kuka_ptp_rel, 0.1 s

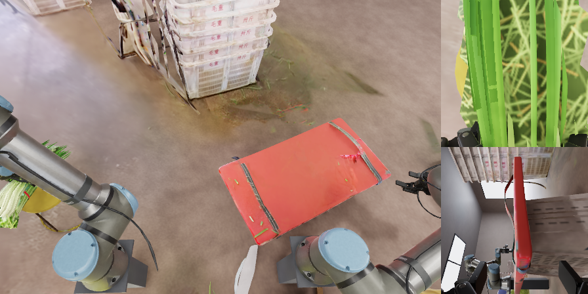R joints -153 -174 -35 -153 140 -91, 339 -854 -16, 40 92 0, 0 -1 -100, 88. L joints -24 -123 -115 -32 92 74, 336 799 -26, 0 0 -100, -14 -99 0, 82. Camera -118 -1 970, 54 -3 -84, -2 -100 3

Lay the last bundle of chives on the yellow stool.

L: PTP_REL {A1 -0.02, A2 -0.79, A3 0.07, A4 0.72, A5 0.00, A6 -0.02}
L: GRIP(41.8)
